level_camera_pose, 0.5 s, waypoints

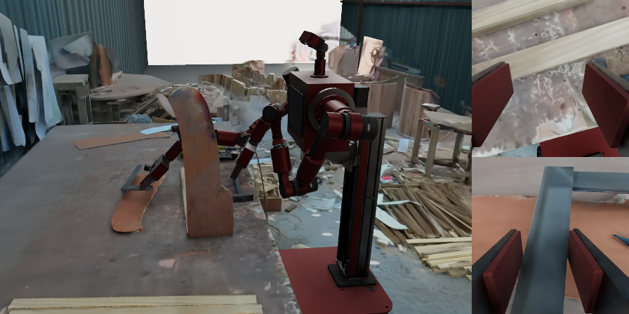R -403 763 1734, -69 71 -17, -13 11 99, 34. L -2 659 1613, -46 89 7, 16 1 99, 51. Camera 836, 0 34 94, 100 0 0
R399691683431571483487511599034 L500665653454589507516501599051

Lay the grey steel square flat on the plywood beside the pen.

R400692679431570483486510598000 L499664653453588507516501599050
